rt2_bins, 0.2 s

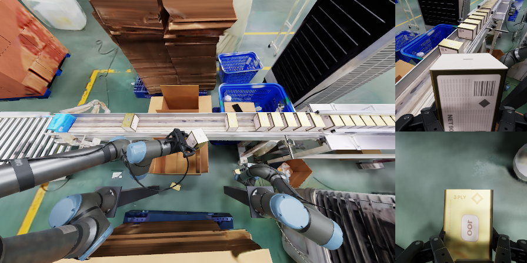R 182 -627 -830, 11 31 -94, 34 -90 -26, 68. L 316 -69 185, 34 -70 -63, -90 -44 -1, 78. Camera 118 -94 779, 40 1 -92, 0 -100 -1

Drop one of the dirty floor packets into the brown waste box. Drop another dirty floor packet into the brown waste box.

0 128 128 128 128 128 128 174 105 100 126 120 125 116 143
